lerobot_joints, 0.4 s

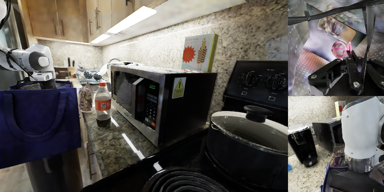R joints 16 18 27 -124 -13 142 129, 419 389 30, 2 2 -100, 97 23 3, 4. Camera 311 -464 316, 71 65 -28, 69 -73 5
{"j1.pos": 16.3, "j2.pos": 17.8, "j3.pos": 26.7, "j4.pos": -124.2, "j5.pos": -13.2, "j6.pos": 141.8, "j7.pos": 129.2, "grip.pos": 5}

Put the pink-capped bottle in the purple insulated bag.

{"j1.pos": 19.5, "j2.pos": 26.2, "j3.pos": 23.5, "j4.pos": -122.1, "j5.pos": -17.4, "j6.pos": 141.2, "j7.pos": 133.2, "grip.pos": 0}
